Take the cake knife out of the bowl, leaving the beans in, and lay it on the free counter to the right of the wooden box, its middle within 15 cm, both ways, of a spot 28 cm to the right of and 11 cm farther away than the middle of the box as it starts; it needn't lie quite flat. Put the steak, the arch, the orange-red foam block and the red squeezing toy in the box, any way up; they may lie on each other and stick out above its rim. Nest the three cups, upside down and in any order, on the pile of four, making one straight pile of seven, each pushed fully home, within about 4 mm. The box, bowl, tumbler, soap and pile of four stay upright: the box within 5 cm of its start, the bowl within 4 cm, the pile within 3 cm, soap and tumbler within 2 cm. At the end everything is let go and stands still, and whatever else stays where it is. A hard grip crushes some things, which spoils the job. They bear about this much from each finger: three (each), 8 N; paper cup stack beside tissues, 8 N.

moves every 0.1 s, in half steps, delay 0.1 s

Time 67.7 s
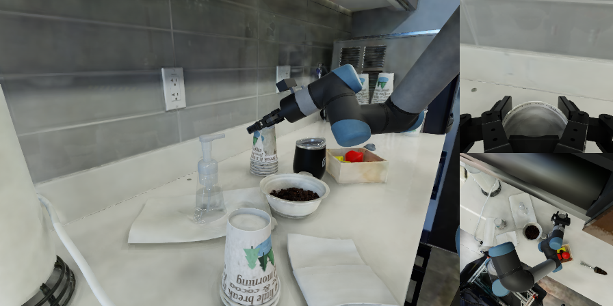C519 R517547444424550542549500587053

R501500498500500500523
R500500500500500500510
hold
hold
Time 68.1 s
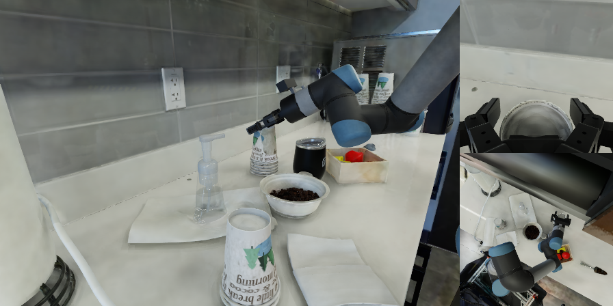C519 R517547443424550542549500587076

hold
R508480495
R524436484
R545380462
R560342439
R564338417
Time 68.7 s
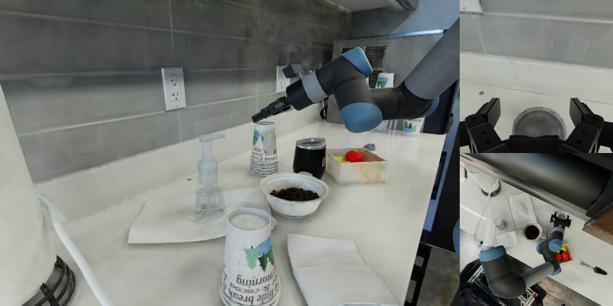C519 R523530438424550542549501587076

R555364414
R536412435
R518460469
R505490492
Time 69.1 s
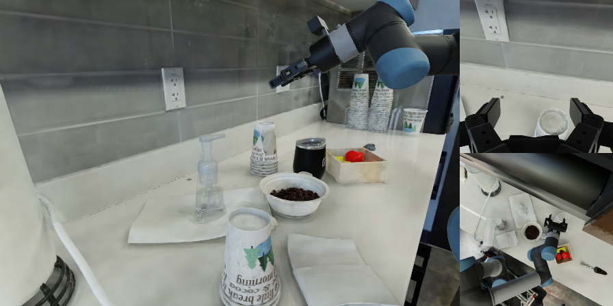C519 R531512426424550542549500587076

hold
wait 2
R487508480501494498500
R452534422499476497500
R409566341499454494500
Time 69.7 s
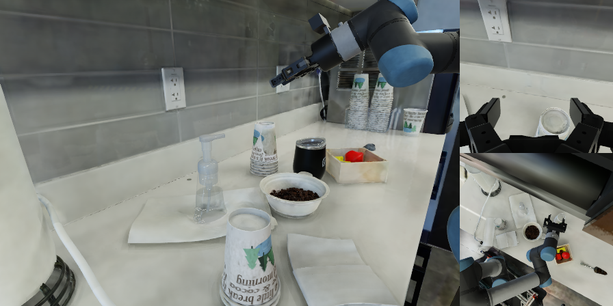C519 R528514422423551539545500589076

R381594257499432494500
R419566321500452496500
R429572290499444497500
R443580253500436500500
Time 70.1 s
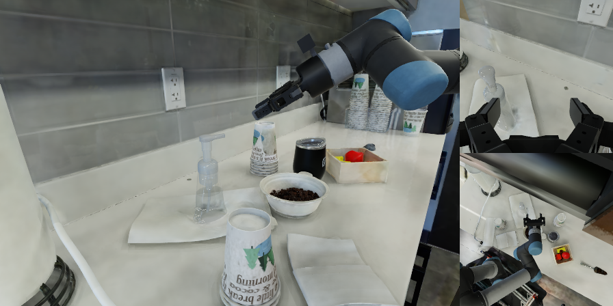C519 R512527389416553512514500599076

R450570277499442502500
R477562286500446504500
R495558291498450503500
R504570250498440506500
